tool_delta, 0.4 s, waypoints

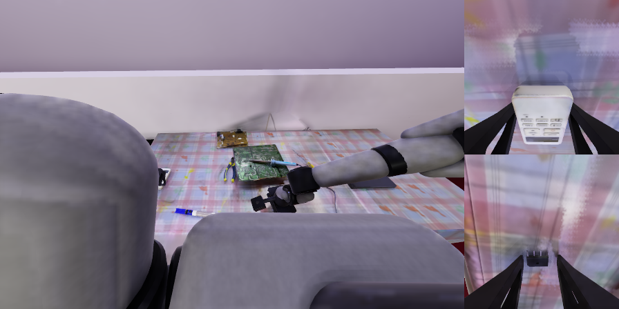R 176 535 209, 0 100 0, -19 0 98, 40. L -349 531 327, 1 99 16, -100 0 7, 58. Base. Camera 547, 0 72 70, 100 0 0

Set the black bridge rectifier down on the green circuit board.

R499502499499500500499 L500500500500500500484
